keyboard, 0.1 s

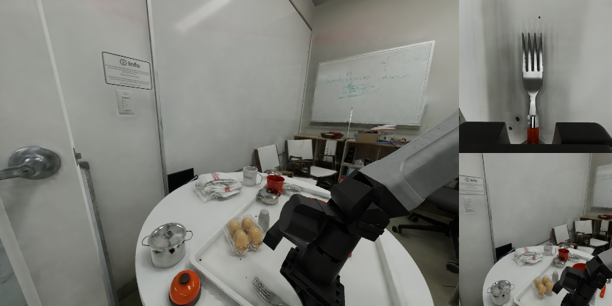R 173 377 197, -31 95 -2, 58 21 79, 12. Camera 400, 1 25 97, 100 -2 0

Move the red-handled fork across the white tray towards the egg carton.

> x12
